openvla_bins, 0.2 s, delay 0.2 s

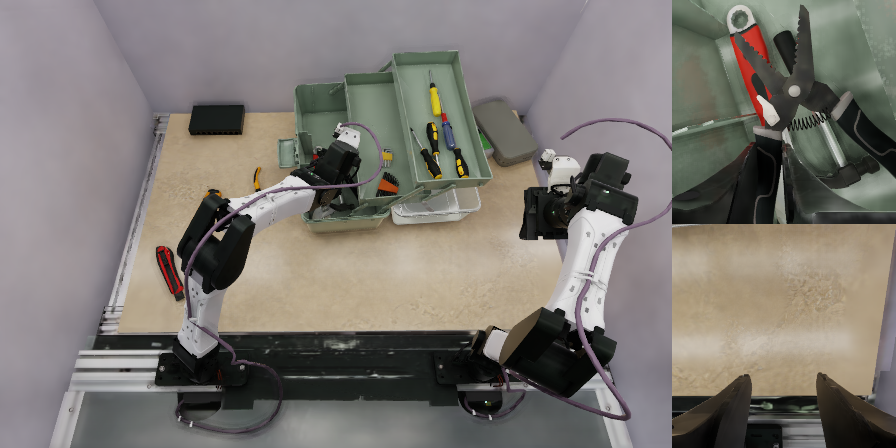R 419 15 856, -1 1 100, 100 -1 1, 46. L -27 -121 1053, 0 -40 92, 94 31 13, 19. Camera 972, 0 -48 -88

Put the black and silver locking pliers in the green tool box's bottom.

128 128 128 128 128 128 131 128 127 126 129 128 127 93
